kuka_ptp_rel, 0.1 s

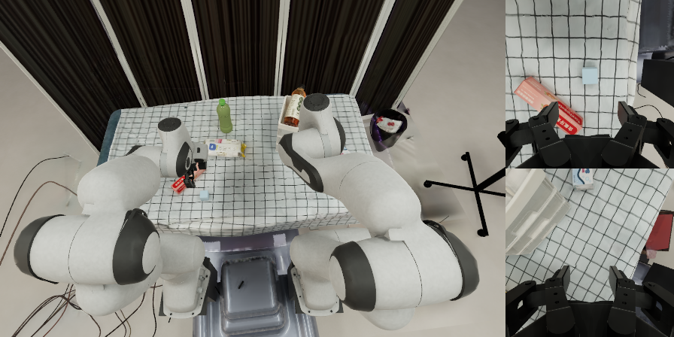R joints 5 -35 1 -158 -10 132 31, 379 -235 279, 16 -12 -98, -89 -44 -9, 46. L joints -2 -27 -3 -165 -2 138 41, 339 223 190, 1 0 -100, -100 -2 -1, 70. Camera -192 -31 1112, 52 1 -85, -1 -100 -2

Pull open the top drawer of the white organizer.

R: PTP_REL {A1 0.08, A2 0.98, A3 0.04, A4 -0.33, A5 -1.23, A6 2.21, A7 -1.50}
R: GRIP(46.0)
L: PTP_REL {A1 -0.06, A2 2.70, A3 -0.75, A4 -0.46, A5 -0.04, A6 3.02, A7 -0.71}
L: GRIP(70.0)
